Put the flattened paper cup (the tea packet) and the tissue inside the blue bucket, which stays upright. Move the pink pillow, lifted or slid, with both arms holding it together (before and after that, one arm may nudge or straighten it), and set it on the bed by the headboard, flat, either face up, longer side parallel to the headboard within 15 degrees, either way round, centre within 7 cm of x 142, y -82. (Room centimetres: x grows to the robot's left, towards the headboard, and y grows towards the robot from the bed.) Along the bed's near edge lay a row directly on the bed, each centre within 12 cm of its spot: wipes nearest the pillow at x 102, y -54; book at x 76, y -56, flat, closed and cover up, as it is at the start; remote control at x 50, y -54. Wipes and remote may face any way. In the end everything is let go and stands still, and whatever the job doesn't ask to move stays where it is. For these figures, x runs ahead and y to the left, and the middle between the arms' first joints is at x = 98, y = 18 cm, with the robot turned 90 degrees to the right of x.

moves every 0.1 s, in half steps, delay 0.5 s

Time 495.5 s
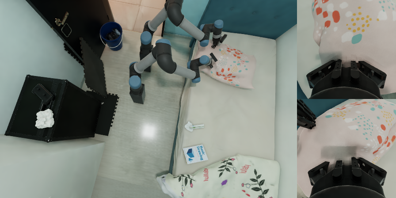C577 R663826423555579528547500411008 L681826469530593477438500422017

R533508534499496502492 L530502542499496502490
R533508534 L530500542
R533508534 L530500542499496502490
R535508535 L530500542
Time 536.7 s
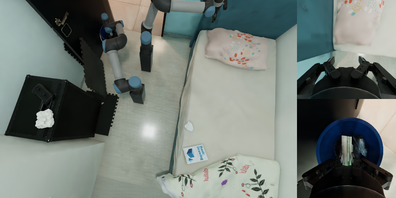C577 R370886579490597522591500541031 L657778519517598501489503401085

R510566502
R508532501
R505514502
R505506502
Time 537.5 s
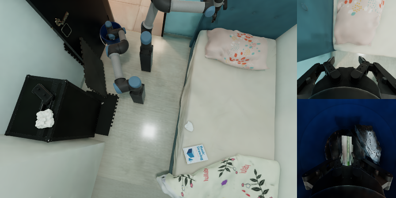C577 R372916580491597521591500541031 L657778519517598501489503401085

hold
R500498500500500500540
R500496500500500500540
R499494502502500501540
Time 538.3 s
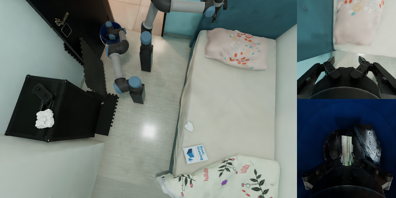C577 R373917580491597521592500540031 L657778519517598501489503401085

R500500500500500500515
R500500500500500500512
hold
hold
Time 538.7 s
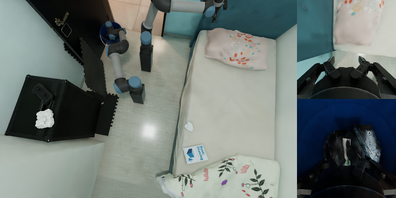C577 R373916581491597522592500540070 L657778519517598501489503401085

hold
R502494501
R513478506500504500500
R527450512498508499500
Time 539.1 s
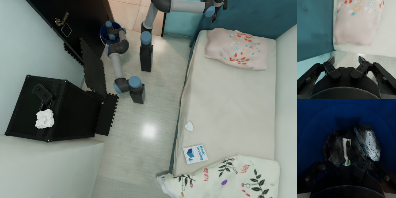C577 R373916581491597522592500540085 L657778519517598501489503401085

R549416517499514497500
R574380520497520497500
R599344519498528495500
R623310515498532495500
R645280503497538492500
R617324497498530495500
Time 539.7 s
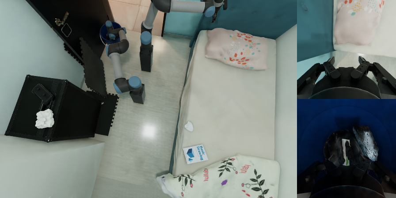C577 R375912582491597522592500539085 L657778519517598501489503401085

R633306480499534493500
R648288460499538493500
R622328462498530495500
R645302439497536492500
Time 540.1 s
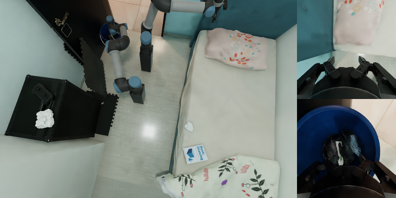C577 R387893584496597522596498528085 L657778519517598501489503401085

R661284411497542492500
R633326421499534493500
R651304390499540493500
R611358411498530495500
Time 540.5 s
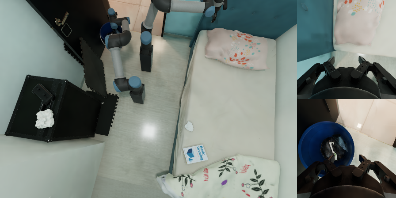C577 R403869582501598522599495514085 L657778519517598501489503401085

R633336377499536493500
R650320337500542491500
R625354360499534493500
R640342321500540491500
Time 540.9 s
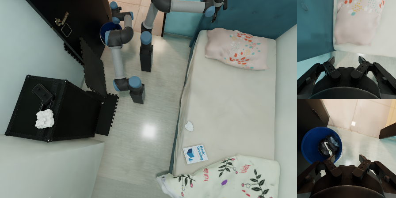C577 R420845574507598521600493499085 L657778519517598501489503401085

R601388361499530493500
R614380321499538493500
R623378281500542491500
R600404317499536493500
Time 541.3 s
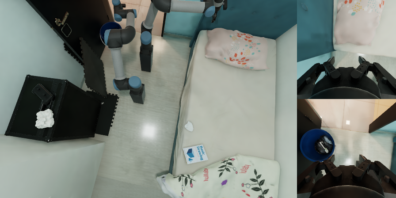C577 R436825559513597519598490483085 L657778519517598501489503401085

R606406280500540491500
R604416253500544489500
R580440299500536491500
R580450273500538491500
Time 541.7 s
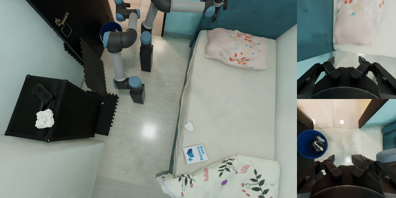C577 R450809540519597517594487469085 L657778519517598501489503401085

R574464257500540491500
R558478305499532493500
R554490288500534491500
R548504281500536491500
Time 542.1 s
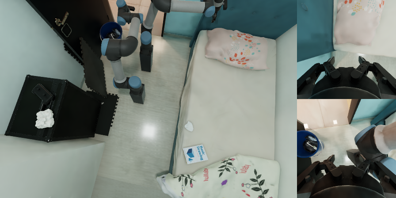C577 R463797514525596513587484454085 L657778519517598501489503401085

R544516270500538489500
R539530268500538489500
R530540282500536489500
R522546306500532491500
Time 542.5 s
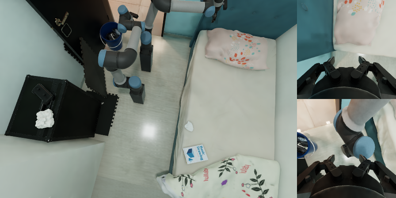C577 R471792488530595510579481441085 L657778519517598501489503401085

R517546337501528494500
R511542371500522496500
R508534407500516496500
R504524441499510497500
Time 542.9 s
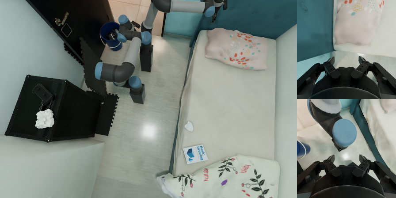C577 R476793461535593505568478430085 L657778519517598501489503401085

R502516466499506497500
R502512481
R500508491
R501506494
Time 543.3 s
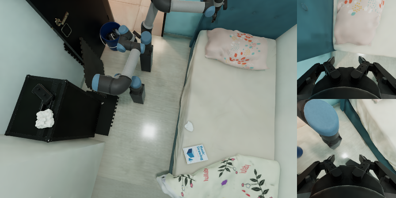C577 R478798443538592502559477423085 L657778519517598501489503401085

R500506496
R499504497
hold
hold
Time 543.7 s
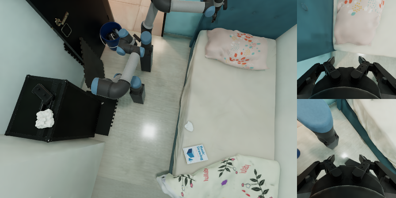C577 R479799439539592501557476421085 L657778519517598501489503401085

R504500502
R513500506499504502500
R531498514498510504500
R554496522498516504500
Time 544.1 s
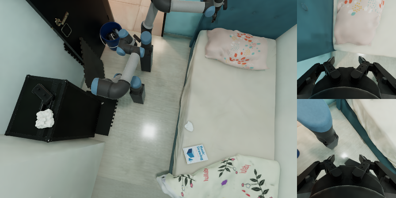C577 R479800439539592500557476421085 L657778519517598501489503401085

R579492530499522506500
R607490534499528508500
R635488535499536508500
R665488533500542511500
R696490527500546511500
R724494513501552513500
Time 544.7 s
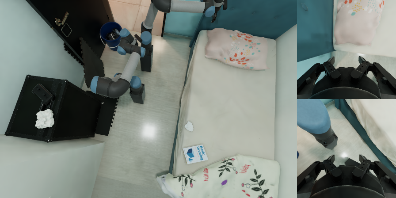C577 R483800440538592497553476419085 L657778519517598501489503401085

R751498495502556514500
R701498490502544510500
R720502468504548511500
R740508442506550511500
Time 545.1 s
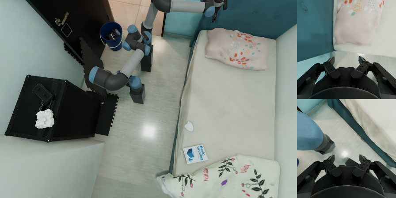C577 R499800443533594491541477412085 L657778519517598501489503401085

R694506447505540509500
R724512417507546510500
R745520380507552510500
R701516396506542507500
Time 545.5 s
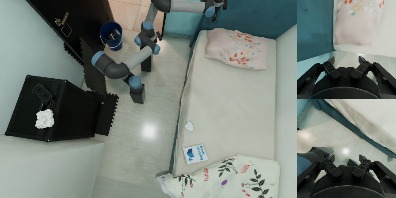C577 R525800443526595485523479405085 L657778519517598501489503401085

R725524356508548508500
R665518387507536505500
R690526341508544506500
R707536292510550507500
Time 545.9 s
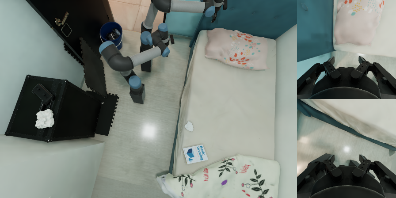C577 R551801435518597482506481402085 L657778519517598501489503401085

R670530321508542506500
R682540270511548505500
R632530324507536503500
R640540271510542502500
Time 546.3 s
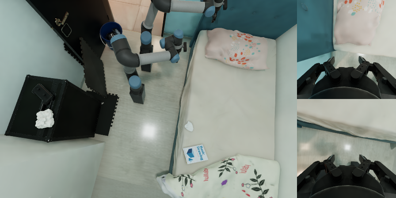C577 R574805420511598482488483402085 L657778519517598501489503401085

R604530323508532501500
R612540265510540502500
R583532316508530501500
R585544258511540500500
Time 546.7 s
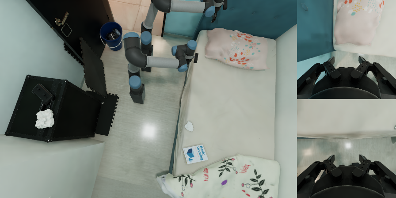C577 R595809396505599484470486406085 L657778519517598501489503401085

R561534311506530501500
R560546253509538500500
R547556208509544500500
R535546256507536499500
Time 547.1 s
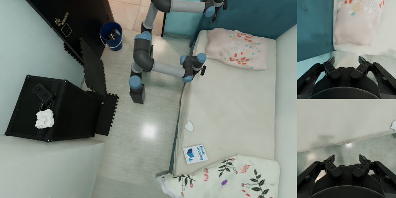C577 R608814372501599487456489411085 L657778519517598501489503401085

R519554222510540498500
R510540294508528497500
R495548264508532497500
R478554241508536497500
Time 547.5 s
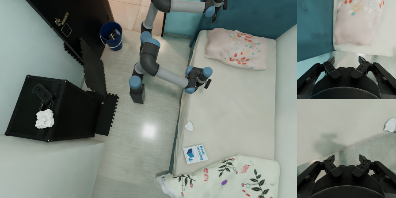C577 R616819346499600490444491418085 L657778519517598501489503401085

R479544290506528496500
R466550275506532496500
R453550278506530496500
R444552279506530496500
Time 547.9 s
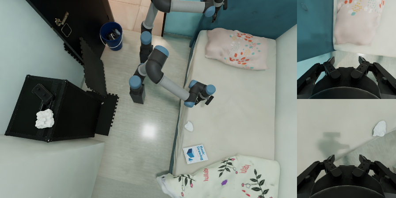C577 R618825317498600494432494427085 L657778519517598501489503401085

R440548294506528496500
R444540325504524495500
R457530370503518497500
R472518414502512496500
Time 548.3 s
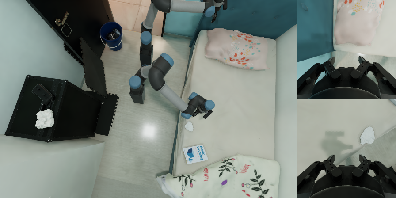C577 R614832290498600497423497437085 L657778519517598501489503401085

R486510448501506498500
R493504471
R499500482
R502500490
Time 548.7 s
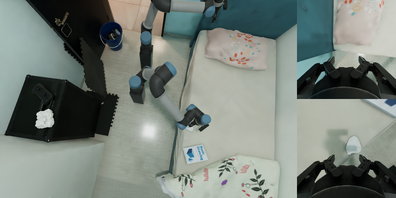C577 R607837267499600500416499446085 L657778519517598501489503401085

R504498491
R503498493
R502498495
hold
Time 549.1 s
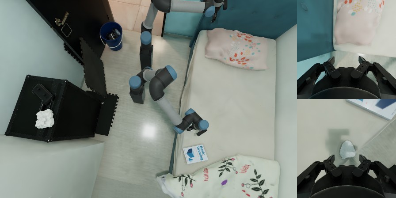C577 R605839262499600501415500448085 L657778519517598501489503401085

hold
hold
hold
hold
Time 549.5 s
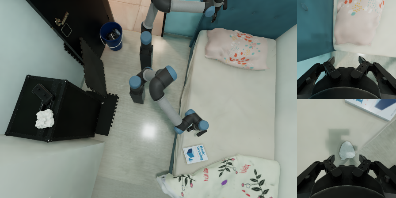C577 R605839261499600501415500448085 L657778519517598501489503401085

R503512497
R505522493
R507532488
R509538484
R508538482
R507538484
R506538487
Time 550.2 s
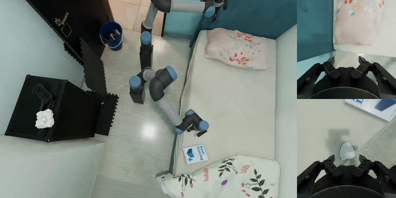C577 R605839260500600500415500448085 L657778519517598501489503401085

R504536491
R503532493
R503530493
R502528495
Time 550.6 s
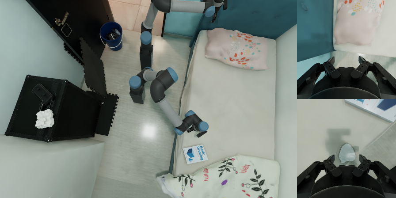C577 R606844258500600501415500448085 L657778519517598501489503401085

R502524495
R502522496
R502520496500498500500
R502518496
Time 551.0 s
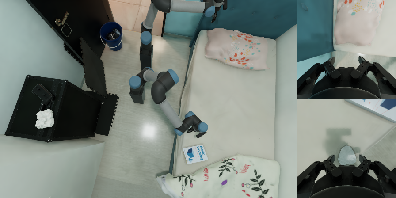C577 R607848257500600500415500448085 L657778519517598501489503401085

R500516496
R499516497
R499514497
R501514498
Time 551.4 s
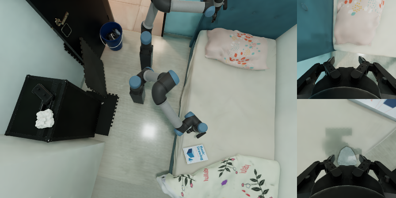C577 R607850257500600500415500448085 L657778519517598501489503401085

R500512500
R500510500
R500510500
R500510500
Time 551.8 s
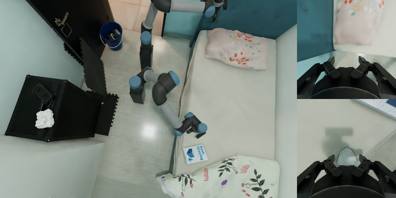C577 R607852256500600500415500447085 L657778519517598501489503401085

R499510502
R499510502
R497510501
R497510501
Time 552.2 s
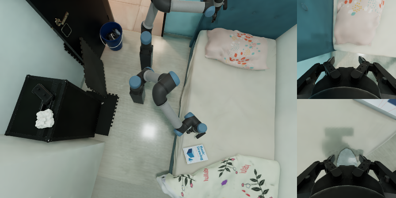C577 R607853256500600500415500447085 L657778519517598501489503401085

R497510503
R497512503
R497512503
R497512503
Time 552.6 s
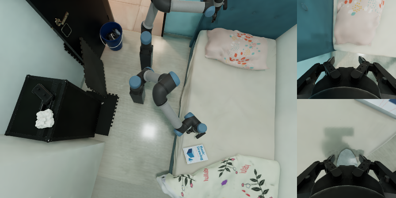C577 R608854256500600500415500447085 L657778519517598501489503401085

R497510503
R496508505
R496508505
R496506505
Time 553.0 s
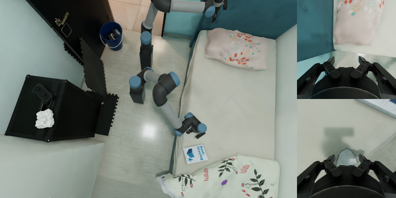C577 R608855256500600500415500447085 L657778519517598501489503401085

R498504504
hold
hold
hold
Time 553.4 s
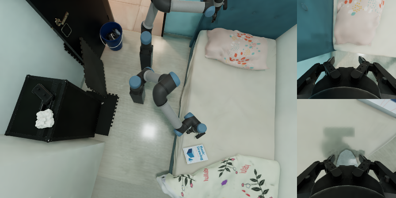C577 R608855256500600500415500447085 L657778519517598501489503401085

R500500500500500500488
R500500500500500500488
R500500500500500500488
hold
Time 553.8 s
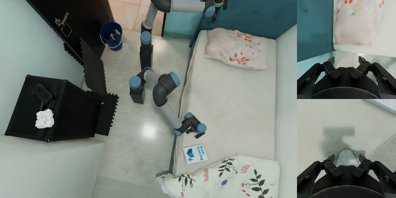C577 R607856256500600500415500447085 L657778519517598501489503401085

hold
hold
hold
hold
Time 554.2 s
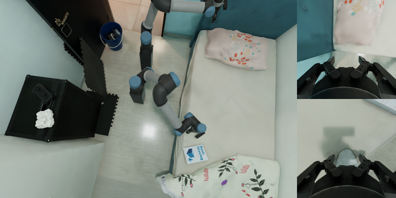C577 R607856256500600501415500447077 L657778519517598501489503401085

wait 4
R500498500
hold
R500496500500500500494
R500494500500500500494
R501494498500500500491
R501492498
R503488499498500499491
R503486499498500499493
